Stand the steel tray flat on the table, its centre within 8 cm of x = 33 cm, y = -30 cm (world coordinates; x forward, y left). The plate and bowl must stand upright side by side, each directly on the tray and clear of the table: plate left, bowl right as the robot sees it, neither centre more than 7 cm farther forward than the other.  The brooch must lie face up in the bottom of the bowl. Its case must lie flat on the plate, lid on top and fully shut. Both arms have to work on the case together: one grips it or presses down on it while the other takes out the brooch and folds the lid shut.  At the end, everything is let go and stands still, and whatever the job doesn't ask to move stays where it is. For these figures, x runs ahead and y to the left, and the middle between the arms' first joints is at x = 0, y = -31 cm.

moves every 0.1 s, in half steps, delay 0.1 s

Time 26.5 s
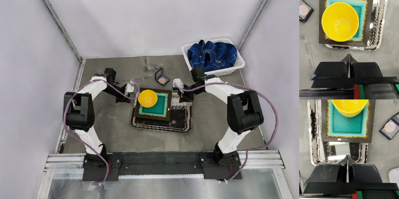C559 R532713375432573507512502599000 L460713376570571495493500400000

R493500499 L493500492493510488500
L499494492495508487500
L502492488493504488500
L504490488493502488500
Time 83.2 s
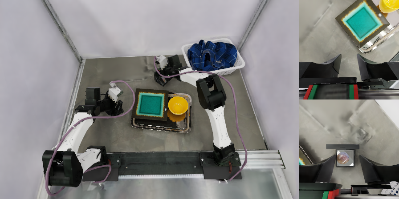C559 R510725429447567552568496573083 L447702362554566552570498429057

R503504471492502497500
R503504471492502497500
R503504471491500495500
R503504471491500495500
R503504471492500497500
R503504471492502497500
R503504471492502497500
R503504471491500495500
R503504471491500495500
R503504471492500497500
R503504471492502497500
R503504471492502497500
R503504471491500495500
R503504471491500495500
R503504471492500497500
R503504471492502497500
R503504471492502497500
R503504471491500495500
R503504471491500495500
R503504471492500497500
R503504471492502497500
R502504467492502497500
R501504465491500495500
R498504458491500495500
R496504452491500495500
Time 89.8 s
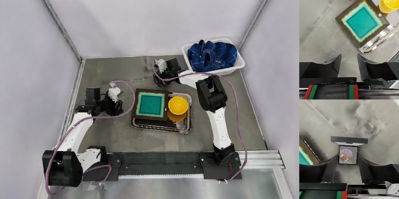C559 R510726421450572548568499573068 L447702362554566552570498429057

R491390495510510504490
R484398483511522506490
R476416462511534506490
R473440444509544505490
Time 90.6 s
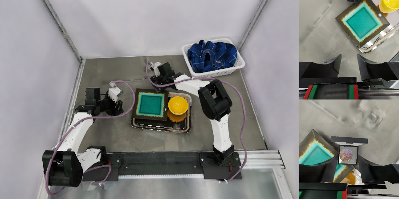C559 R504718405467575558584495554068 L447702362554566552570498429057

R486442465517564510490
R486444460517564510490
R489450457515566509490
R498460447511566506490
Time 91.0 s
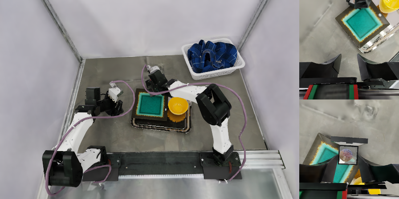C559 R499715397482572567595494532068 L447702362554566552570498429057

R503466445510566504490
R503464445510566504490
R501460450512566504490
R498462453513568505490
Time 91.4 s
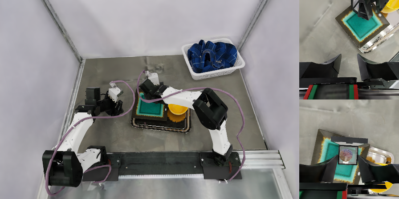C559 R496714385499571570600494507068 L447702362554566552570498429057

R502484458512562502490
R514512460507554497490
R523522467503544492490
R525518477503536492490
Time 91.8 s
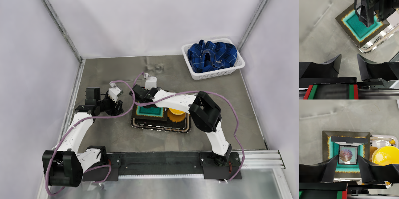C559 R493714378514570570599496485068 L447702362554566552570498429057

R518506486507530495490
R513500490509526496490
R511500491508522494490
R510502492508518494490
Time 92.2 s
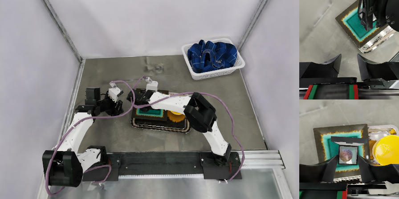C559 R493716375521570568596496474068 L447702362554566552570498429057

R510502494508518493490
R510500494508516493490
R508496499508514493490
R512494502508510493490
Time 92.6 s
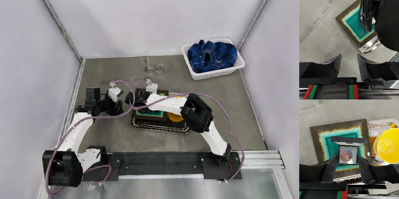C559 R493718373525571566595496469068 L447702362554566552570498429057

R513490505508508493490
R514488507508506494490
R512488508508504494490
R512488508508504493490
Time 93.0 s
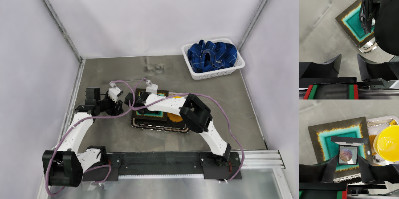C559 R493719372526571566594496467068 L447702362554566552570498429057

R512488508508504493490
R512488508508504493490
R512488508508504493490
R512488508508504493490
R509490507508504494490
R507492506507502495490
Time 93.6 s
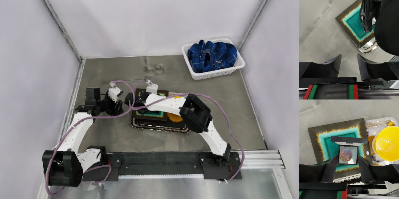C559 R494717373528569567594495466068 L447702362554566552570498429057

R503498503
hold
hold
hold
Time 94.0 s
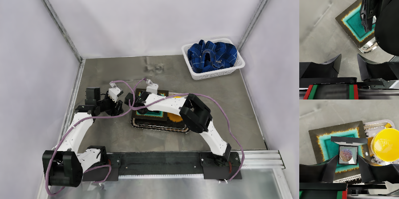C559 R495717373529567568594494465068 L447702362554566552570498429057

R499506498
R498510496
R498520496
R500526496
R501526497
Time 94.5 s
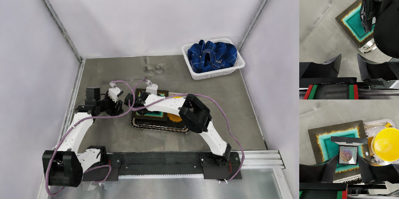C559 R494718373530567568594494466068 L447702362554566552570498429057

R501530497
R503532497
R503532497
R503532497
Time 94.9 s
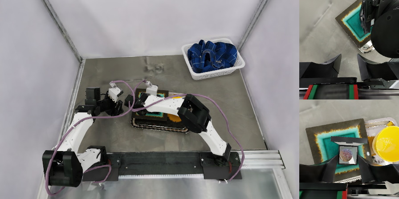C559 R494721373530567568594493466068 L447702362554566552570498429057

R502530499
R500526500
R502524499
R502522499
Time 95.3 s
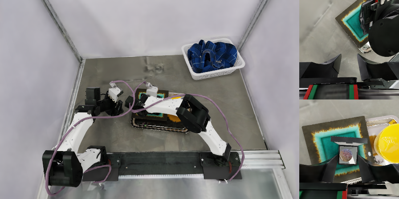C559 R494723373530567568594494465068 L447702362554566552570498429057

R504520498
R504518498
R504516498
R503516497
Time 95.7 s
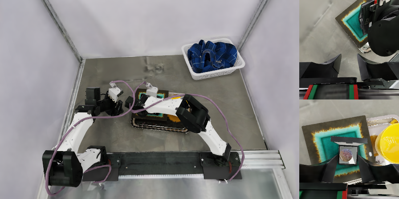C559 R494723373529567568594494465068 L447702362554566552570498429057

R505516496
R505516496
R505516496
R505516496
R505516496
R505516496
R505516496
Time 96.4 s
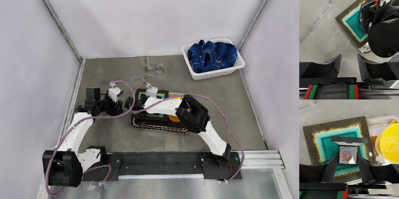C559 R494723373530565570594495465068 L447702362554566552570498429057

R505518496494500500490
R505516496494500500490
R504514494494500500514
R504512494
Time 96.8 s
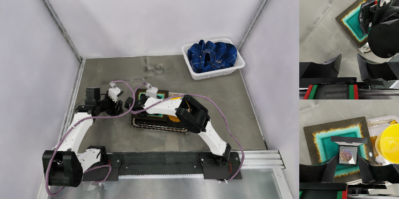C559 R494723373530565570594495465069 L447702362554566552570498429057

R504508494496500500517
R501506493496500500506
R501506493
R501506493
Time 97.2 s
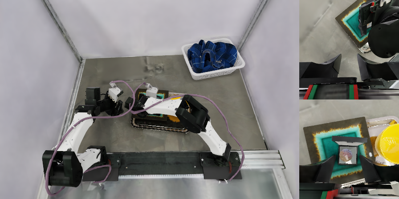C559 R494723373530565570594495465085 L447702362554566552570498429057

R501498493494500500500
R501492493492500501500
R501472493489500505500
R500452494486498508500
R498434494483498511500
R497418499483498516500
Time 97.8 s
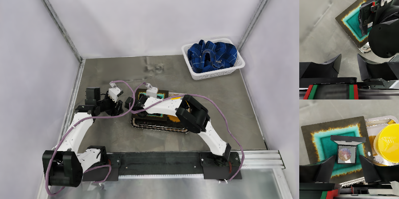C559 R494722372530567568594493465085 L447702362554566552570498429057

R499412503475498523500
R506410504469498530500
R511418506461498537495
R512428502456496540495
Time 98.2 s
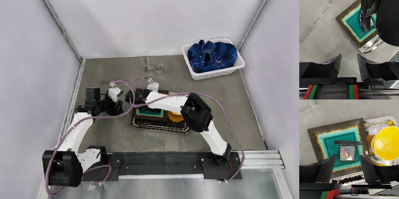C559 R495715374525576560593497464084 L447702362554566552570498429057

R508434499453494543493 L512500502502496499505
R502438495452492546500 L524502501504494498505
R501438491454490545494 L551506503508486494508
R499436487455488544500 L569508504514476492505
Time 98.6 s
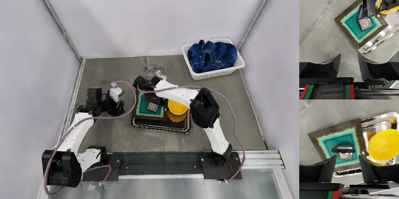C559 R499711376514590542592504461077 L451702361555565552570498428062

R492436486467488540500 L560506510514474492500
R489436485470488538500 L561498523518466491507
R492436486472490537500 L559494534521460487506
R491434489474490537500 L563496533523458486505
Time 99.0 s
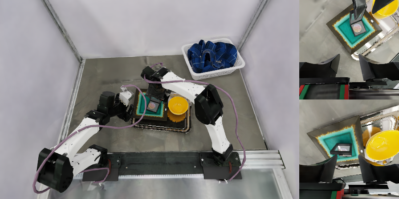C559 R501709376503596527591508460074 L464704360553561558574500433071

R490436491479492532500 L570502530522458485506
R493444492482492529500 L568500535522454485506
R491452489486492525500 L567494537524454484500
R491460489489492520500 L565492538525454481507
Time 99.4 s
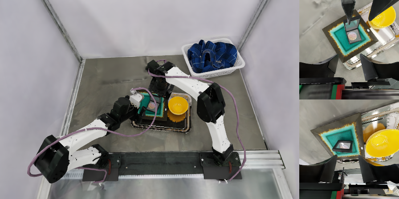C559 R502706377494598519590513459074 L478708359549556567580501440077

R489462489492492516500 L557488539527454480507
R488462492495492515500 L550484538527456480505
R490466496497494514500 L539478536525462481500
R491470495499494513500 L524478538521468483500
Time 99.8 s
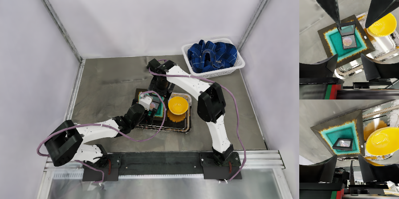C559 R501704376492598516590514460074 L487712360541550576587503450084

R492470497498494512500 L516480539517474482500
R491470495498494512500 L513484536514480486500
R492470497498494512500 L513486531512486487500
R492470497499496513500 L511488528511488489500
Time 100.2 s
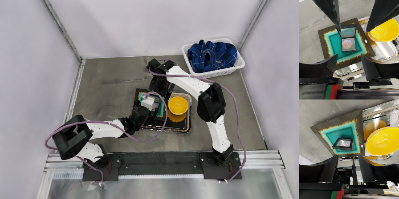C559 R501704376492598516591514460074 L489714362538547580590502456084

R493470499499496513500 L510486524511490489500
R490470497499496513500 L507490523510490492500
R490470497499496513500 L505494522508490493500
R490470497499496513500 L502498521508490494500
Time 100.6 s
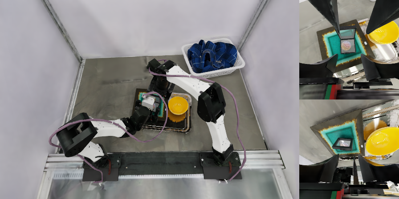C559 R501704376492598516591514460074 L490715363539545581590501456084

R492470497499496513500 L501494517507492495500
R492470497499496513500 L500490515507492495500
R490472497500496511500 L497486514507492495500
R493472499500496511500 L496488512507492495500
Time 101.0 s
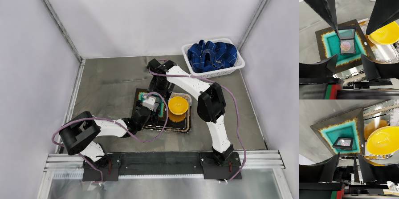C559 R501704375491598515591515460074 L491716364539545581590501456084

R493472499502496510500 L496488512507492495500
R493472499502496510500 L496488512507492495500
R494472500502496510500 L495490513505492496500
R494472500502496510500 L494492511506492498500
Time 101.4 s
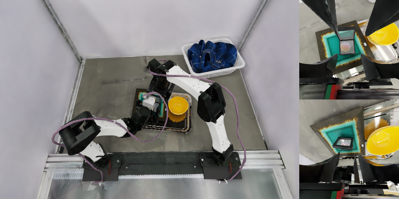C559 R501704375490598515591515460074 L491715364539544581590500456084

R494472500502496510500 L494492511506492498500
R494472500502496510500 L494492511506492498500
R494472500502496510500 L494492511506492498500
R494472500501496508500 L494492511506492498500
R496474502503498507500 L494492511506492498500
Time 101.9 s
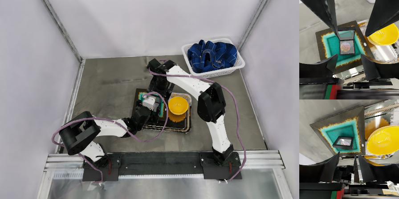C559 R500704375489598514591516461074 L491715364539543581590500457084

R496476502502500506500 L493494509504492498500
R500482500 L494496507502494499500
R500488500 L495500504
R500488500
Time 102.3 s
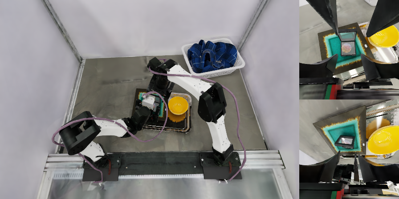C559 R500702375487598514591518462074 L491714365537542583591501459084

R500490500
R500490500
R500490500
R502490499
R502490499
R500490500
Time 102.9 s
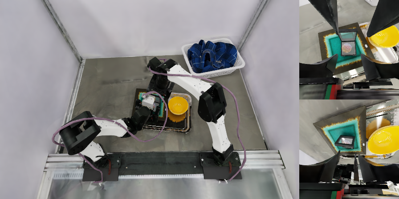C559 R500702375487598514591518462074 L491714365537542583591500460084

R500490500
R500490500
R502490499 L499502503
R502490499 L499506503
R502490499 L498510505
R500490500 L497514508
R500490500 L497514508
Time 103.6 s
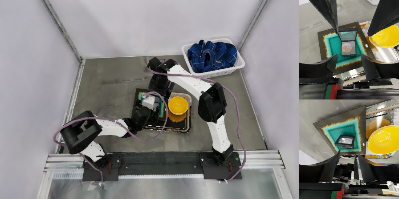C559 R500702375487598514591518462074 L491716365536542583592501460084

R500490500 L496512506
R500492500 L495512504
R500492500 L494516502
R500492500 L493522503
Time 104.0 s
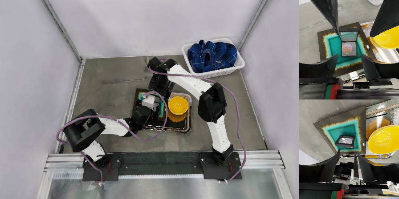C559 R500702375487598514591518462074 L491716367536541584592500461084

R500492500 L493522499
R500494500 L495520498
R500494500 L498518496
R500494500 L498516496
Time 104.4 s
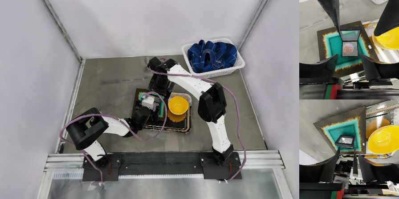C559 R500702375487598514591518462074 L490719368535541584592500462084

R500494500 L498522494
R500494500 L496522495
R500496500 L496520495
L496520495498506501495
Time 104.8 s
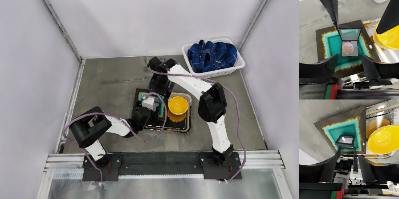C559 R500701375486598515591518462074 L490721368535541584593500462084

L498520494500506500495
L500520494
L500522494499506503500
L497524493499506503500
